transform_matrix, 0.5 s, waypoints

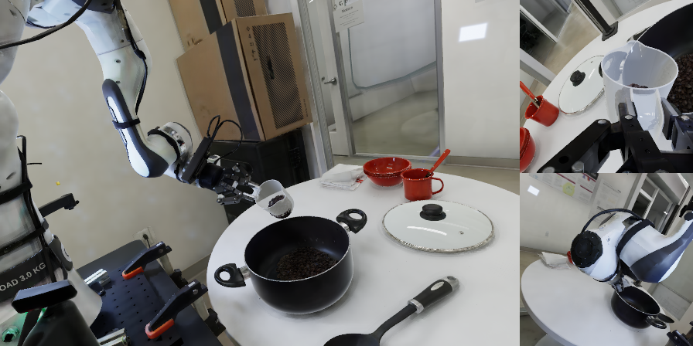R 474 68 193, 38 -85 -37, -79 -9 -60, 26. Camera 119 -521 470, 52 79 -31, 76 -60 -24
matrix: -0.479 -0.792 0.379 0.474 -0.522 -0.090 -0.848 0.068 0.706 -0.604 -0.370 0.193; gripper: 0.026

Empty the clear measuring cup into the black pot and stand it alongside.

matrix: -0.649 -0.505 0.568 0.467 -0.678 0.047 -0.733 0.004 0.344 -0.862 -0.373 0.204; gripper: 0.000
